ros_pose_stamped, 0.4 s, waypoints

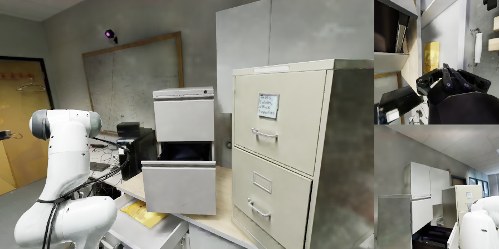R 286 330 15, 71 -27 -65, -66 4 -75, 0. Camera -185 -549 738, 81 53 -24, 54 -84 -5
pose: {position: {x: 0.2861, y: 0.3305, z: 0.0147}, orientation: {x: -0.588, y: 0.691, z: -0.366, w: 0.205}}
gripper: {position: 0.0004}

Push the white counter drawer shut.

pose: {position: {x: 0.2063, y: 0.3635, z: -0.0101}, orientation: {x: -0.571, y: 0.683, z: -0.396, w: 0.224}}
